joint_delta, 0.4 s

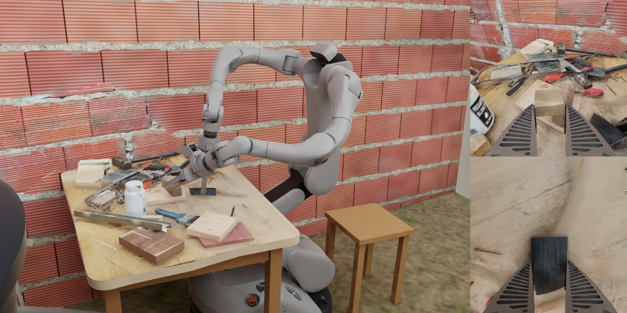R joints 18 -15 -128 -89 5 2 56, 519 -28 20, 14 -4 -99, 30 95 0, 60. L joints 48 38 36 -87 -26 36 -44, 656 29 94, 40 -72 -56, -87 -49 1, 56. Camera 985 1693 816, -31 -89 -34, -94 33 0

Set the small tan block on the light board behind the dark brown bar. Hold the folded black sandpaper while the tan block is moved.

R500500500500500500500494 L458457525567518485492489
